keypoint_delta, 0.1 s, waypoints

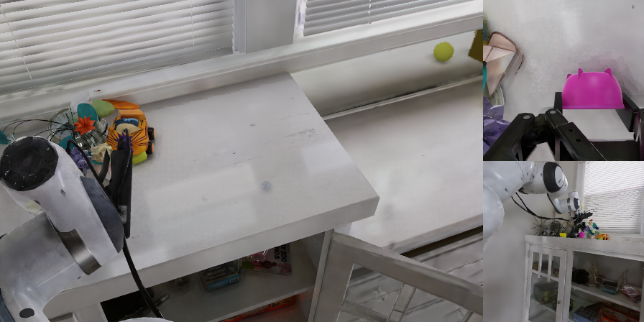R -285 719 548, -10 89 45, 4 45 -89, 58. Camera 751, 0 72 69, 100 0 0

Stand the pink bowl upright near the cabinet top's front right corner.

R530481476486513468471476538
